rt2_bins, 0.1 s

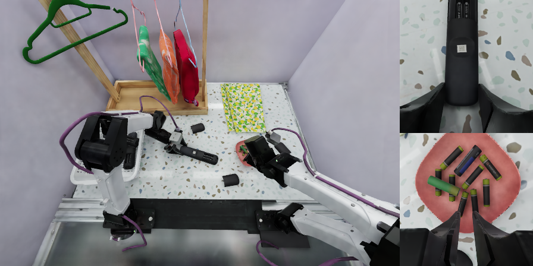R 253 -211 57, 58 -20 -79, -48 -87 -13, 16. L 302 109 21, -27 -86 -44, -96 30 1, 46. Camera 29 26 703, 47 0 -88, 1 -100 0

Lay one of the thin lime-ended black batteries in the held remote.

0 127 128 127 126 127 131 209 128 128 128 128 128 128 255
